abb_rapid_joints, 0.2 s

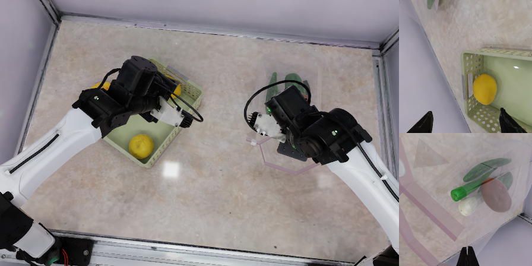R joints 42 106 111 -81 22 -37, 331 -190 227, 40 -12 -91, 88 -21 42, 1. L joints -33 104 90 -35 3 90, 413 124 192, 53 -41 -75, -63 41 -66, 68. Camera 71 20 920, 32 2 -95, 10 -100 1
T_ROB_R: MoveAbsJ [41.5,105.6,111.1,-81.4,21.6,-37.2], vmax, fine, tool0;
T_ROB_R: g_MoveTo 0.9;
T_ROB_L: MoveAbsJ [-32.9,103.7,90.3,-34.7,3.0,90.4], vmax, fine, tool0;
T_ROB_L: g_MoveTo 68.4;

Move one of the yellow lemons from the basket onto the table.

T_ROB_R: g_MoveTo 0.0;
T_ROB_L: MoveAbsJ [-27.4,114.1,102.5,-47.3,7.4,98.9], vmax, fine, tool0;
T_ROB_L: g_MoveTo 77.7;
